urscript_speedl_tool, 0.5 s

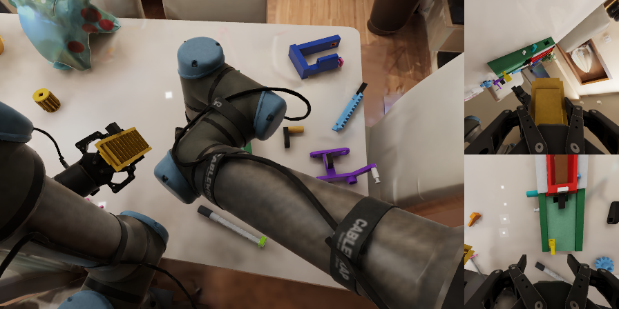R -109 632 336, -9 100 -3, 99 9 5, 88. L -283 567 336, 77 0 64, -53 -55 64, 71. Camera 758, -7 88 46, 100 8 0

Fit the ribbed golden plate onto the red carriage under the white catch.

speedl(in_tool([-0.016, -0.119, -0.090, 0.76, -0.34, 0.58]), a=5) # right
rq_move(1) # right
speedl(in_tool([0.000, 0.000, 0.000, 0.00, 0.00, 0.00]), a=5) # left
rq_move(164) # left
